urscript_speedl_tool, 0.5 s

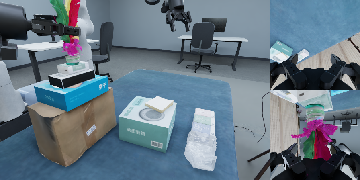R -169 24 456, 83 16 54, -54 -1 84, 85. L 240 40 864, 18 90 -40, 92 0 40, 85. Camera 373, 0 41 91, 100 -1 0

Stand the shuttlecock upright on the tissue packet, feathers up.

speedl(in_tool([-0.001, 0.000, -0.006, 0.00, 0.00, 0.00]), a=5) # right
rq_move(0) # right
speedl(in_tool([0.000, 0.000, 0.000, 0.00, 0.00, 0.00]), a=5) # left
rq_move(1) # left
